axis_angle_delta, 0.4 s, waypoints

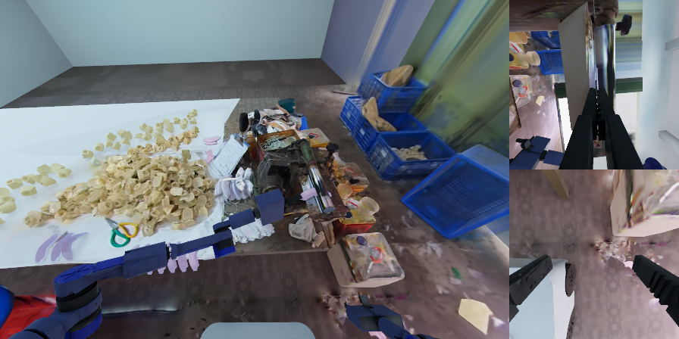R 344 -419 -191, 36 1 -93, 1 -100 0, 82. L 622 -147 211, 32 -94 10, -3 9 100, 1. Base. Camera 292 2 738, 66 1 -75, 0 -100 -1

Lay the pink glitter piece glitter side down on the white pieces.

right position: 0.0 0.0 0.0; rotation: 0.42 -0.71 -0.56 0.1
left position: -0.6 7.0 0.0; rotation: 0.99 -0.08 -0.10 0.8; gripper: 0.0
base: 0.0 0.0 0.0
